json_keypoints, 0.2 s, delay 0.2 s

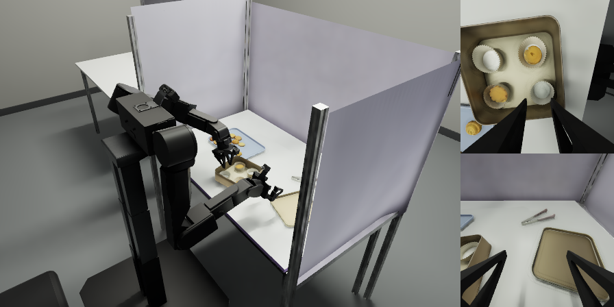R 446 -225 106, 94 0 -35, 0 -100 0, 99. L 384 44 85, 2 -27 -96, -99 -11 2, 38. Camera -396 -1059 1075, 49 67 -56, 81 -59 0
{"right": {"points": [333.6, -225.4, 148.5, 445.8, -165.6, 106.3, 445.8, -284.9, 105.9]}, "left": {"points": [382.1, 76.4, 200.2, 355.3, 40.3, 85.2, 412.9, 47.0, 84.3]}}

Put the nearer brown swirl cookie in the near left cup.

{"right": {"points": [334.2, -227.5, 149.5, 446.5, -167.6, 107.3, 446.5, -286.9, 106.9]}, "left": {"points": [405.2, 127.2, 208.4, 381.8, 84.9, 93.2, 448.7, 105.6, 93.3]}}
